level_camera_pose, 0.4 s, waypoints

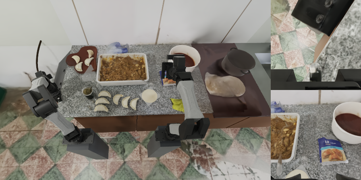R 230 758 547, -5 66 75, 100 2 6, 73. L -549 954 467, -14 97 19, 82 1 57, 21. Camera 992, 2 87 50, 100 -2 0
R557689387495566575600502506073 L363739367486597519582501557021

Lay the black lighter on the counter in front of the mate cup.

R557690387495566575600502506073 L364734365485597519582501557014
